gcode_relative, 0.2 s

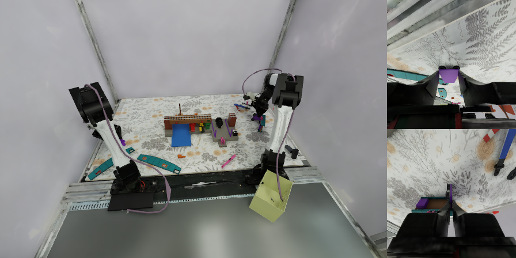R 414 -414 53, 12 27 -96, 91 -41 0, 5. L 279 457 25, 1 4 -100, 93 -38 0, 53. Camera -381 67 707, 73 -6 -69, -8 -100 0

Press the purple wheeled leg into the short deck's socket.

T1 G91 G1 X-3.9 Y11.1 Z19.9 A1.3 B0.2 C-3.0 S0.0
T2 G91 G1 X-1.6 Y-7.5 Z11.2 A0.2 B-0.8 C0.1 S12.7
